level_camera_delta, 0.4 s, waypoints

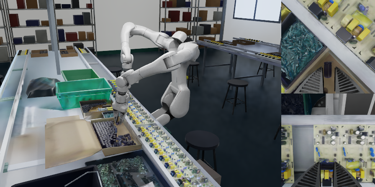R -114 746 1870, -5 100 -2, 34 -1 -94, 29. L -154 801 1612, -14 97 19, 88 21 -43, 26. Camera 826, 0 34 94, 100 0 0

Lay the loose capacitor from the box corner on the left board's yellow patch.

R500501500500500500491 L500500500500500500502
